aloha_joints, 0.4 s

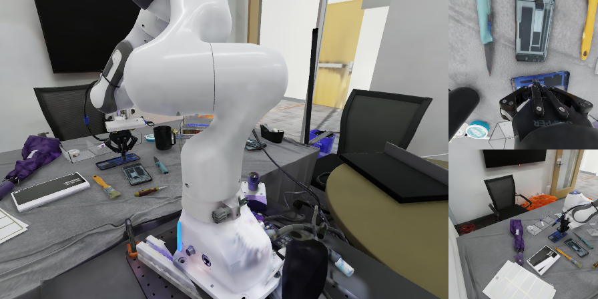R joints -28 47 29 -103 -33 142 21, 644 -3 25, 1 3 -100, 7 100 3, 3. Camera -315 224 433, 72 -58 -38, -63 -78 0
[-0.493, 0.828, 0.504, -1.789, -0.572, 2.483, 0.374, 0.03]

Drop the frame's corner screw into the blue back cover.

[-0.468, 0.835, 0.484, -1.768, -0.581, 2.458, 0.386, 0.00]
